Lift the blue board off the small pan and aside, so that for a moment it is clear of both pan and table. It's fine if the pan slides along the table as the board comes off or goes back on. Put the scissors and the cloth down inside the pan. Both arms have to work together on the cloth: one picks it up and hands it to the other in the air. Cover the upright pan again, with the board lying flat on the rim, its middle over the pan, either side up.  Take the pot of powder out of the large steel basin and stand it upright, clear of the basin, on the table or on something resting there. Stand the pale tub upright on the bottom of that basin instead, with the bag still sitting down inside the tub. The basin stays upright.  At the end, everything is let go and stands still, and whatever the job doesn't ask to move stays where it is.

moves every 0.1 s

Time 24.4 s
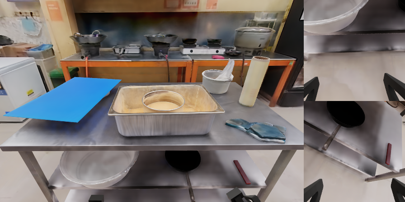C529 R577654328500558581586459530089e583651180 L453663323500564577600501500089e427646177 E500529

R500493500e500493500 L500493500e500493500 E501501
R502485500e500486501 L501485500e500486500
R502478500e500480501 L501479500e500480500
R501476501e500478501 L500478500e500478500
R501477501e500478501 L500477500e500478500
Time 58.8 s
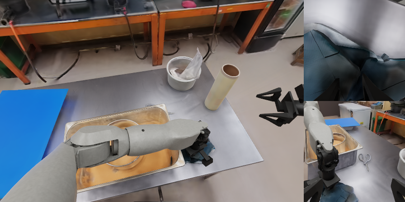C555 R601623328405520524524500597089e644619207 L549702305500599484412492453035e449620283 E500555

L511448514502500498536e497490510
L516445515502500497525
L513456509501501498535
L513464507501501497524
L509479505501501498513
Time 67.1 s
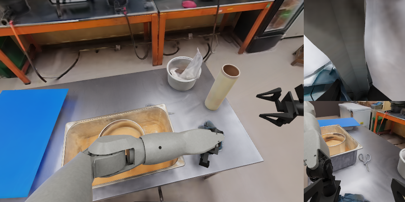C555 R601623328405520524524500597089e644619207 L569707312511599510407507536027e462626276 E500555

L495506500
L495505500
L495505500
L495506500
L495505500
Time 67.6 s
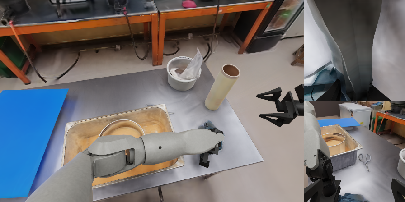C555 R601623328405520524524500597089e644619207 L569707312511599510407507536026e462626276 E500555

L495505500
L495506500
L495506500
L495506500
L495505500
L495505500
L495506500
L495506500
L495505500
L495505500
L495506500
L495495500
L495484500
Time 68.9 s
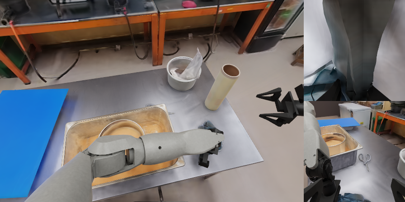C555 R601623328405520524524500597089e644619207 L567706311509599510407505536026e461626277 E500555

L497467501
L503452503
L510439505495495496490
L510434507490489495490
L510436507487486494490
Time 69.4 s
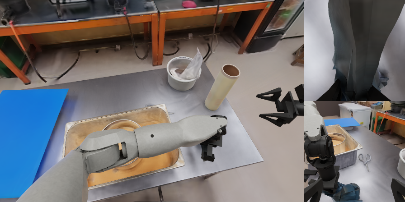C555 R601623328405520524524500597089e644619207 L565684312508600499403508524025e457623280 E500555

L508439505487487494490
L506447505487487495490
L506452506487486495490e497481520
L507460506487486495490e496478522
L505462511488486495490
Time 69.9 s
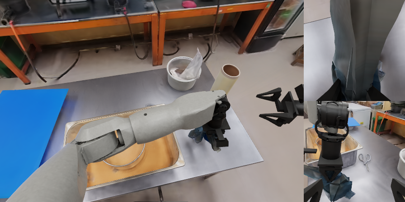C555 R601623328405520524524500597089e644619207 L566662313516596476401516496025e456617286 E500555

L505464513488486495490
L504469508486486496490e495485514
L505472505486486496490e493482516
L504469511488485496490
L505464515488484495490
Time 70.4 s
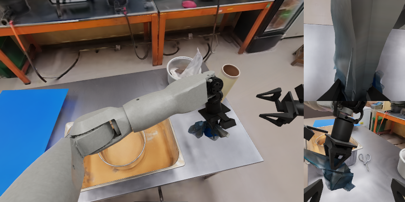C555 R601623328405520524524500597089e644619207 L566648317530586459407516466025e454612290 E500555

L505468508486486495490e492488509
L505472505486486496490e490486510
L503471510488485497490
L503466515488485495490
L504469510487485495490
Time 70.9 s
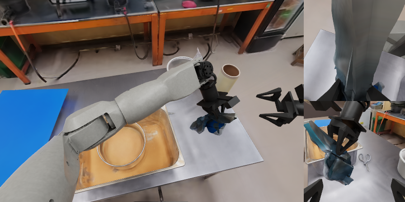C555 R601623328405520524524500597089e644619207 L567635321546572448420507440025e450609292 E500555

L505474508489484493490e486498500
L505477506492484491490e481502497
L501475509494484490490
L502471512496483489490
L503475507495483489490
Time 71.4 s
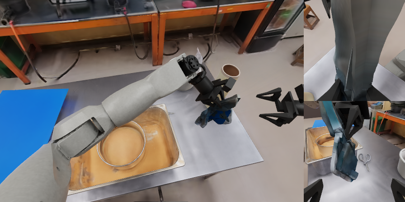C555 R601623328405520524524500597089e644619207 L568624326570557457443508418025e442613288 E500555

L503479504494483489490
L503479505494483489490
L503478507495483489490
L503477507495484489490
L503476506495484488490
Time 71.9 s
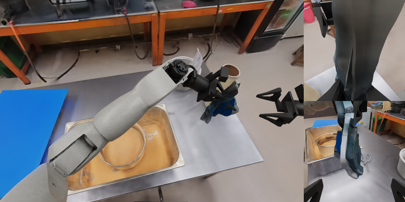C555 R601623328405520524524500597089e644619207 L568615331589539477473506404025e439622278 E500555

L503485501497490493490
L503493496499498497490
L504494498
L502488503
L502488503
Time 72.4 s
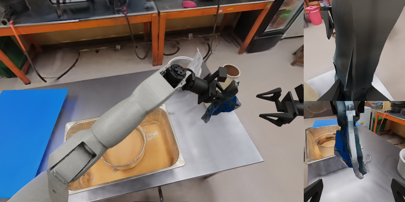C555 R601623328405520524524500597089e644619207 L568615331592535481478504402025e438626274 E500555

L502490502
L502493501
L501496500
L501497499
hold
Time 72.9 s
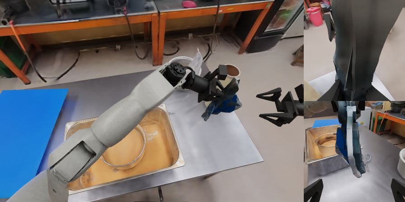C555 R601623328405520524524500597089e644619207 L568613331592535481478505403025e438625275 E500555

hold
hold
hold
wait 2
R492503500
R483506500
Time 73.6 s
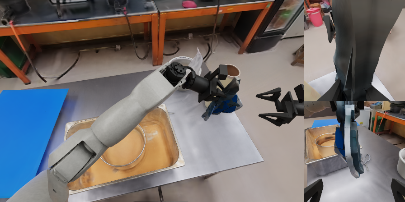C555 R600624329405521524525500597089e644619207 L568612331592535481478505403025e439625275 E500555

R471510500
R464511501
R464510502
R468506504
R472503506
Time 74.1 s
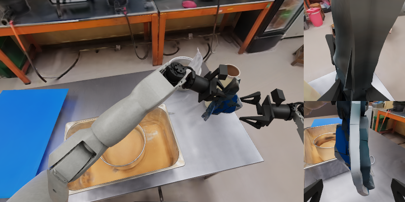C555 R584630329405521524524501597089e639624208 L568612331592535481478505403025e439625275 E500555

R474502508
R474503508
R474504507
R484501504500500500460
R494498502500500500460
